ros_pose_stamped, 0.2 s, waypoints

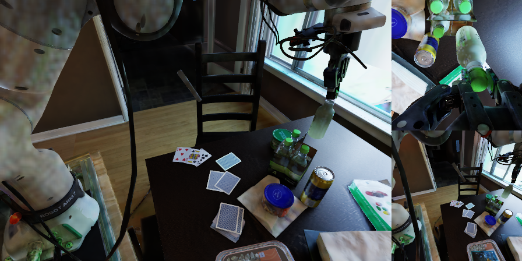R 752 -188 333, 5 -20 -98, 97 24 0, 25. Camera 155 -425 624, 39 67 -63, 85 -53 -3
pose: {position: {x: 0.7522, y: -0.1881, z: 0.3331}, orientation: {x: 0.613, y: 0.783, z: -0.066, w: 0.083}}
gripper: {position: 0.0252}

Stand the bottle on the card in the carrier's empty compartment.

pose: {position: {x: 0.7508, y: -0.1888, z: 0.3146}, orientation: {x: 0.612, y: 0.784, z: -0.065, w: 0.082}}
gripper: {position: 0.0000}
